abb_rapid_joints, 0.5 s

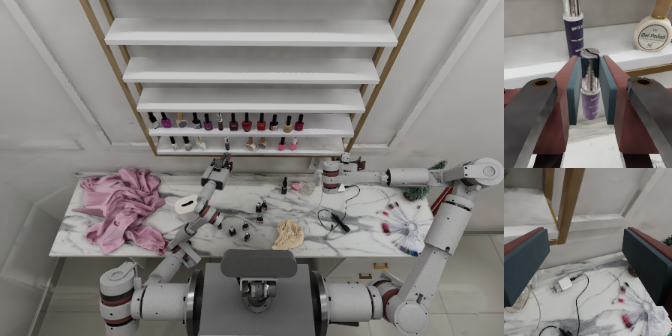R joints 31 64 -14 -116 61 107 94, 527 -379 466, 72 -49 -49, -39 -87 30, 59. L joints 43 101 -45 -119 13 103 -31, 557 118 425, 90 -21 -38, -22 -97 0, 14. Camera -114 18 1359, 55 0 -83, 0 -100 1
T_ROB_R: MoveAbsJ [31.1,63.5,-14.3,-115.8,61.2,107.4,94.1], vmax, fine, tool0;
T_ROB_R: g_MoveTo 59.4;
T_ROB_L: MoveAbsJ [43.4,100.9,-45.3,-118.7,13.3,103.0,-31.0], vmax, fine, tool0;
T_ROB_L: g_MoveTo 14.2;

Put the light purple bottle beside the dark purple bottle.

T_ROB_R: g_MoveTo 59.6;
T_ROB_L: MoveAbsJ [31.9,102.4,-45.1,-115.5,18.7,115.9,-35.8], vmax, fine, tool0;
T_ROB_L: g_MoveTo 0.0;
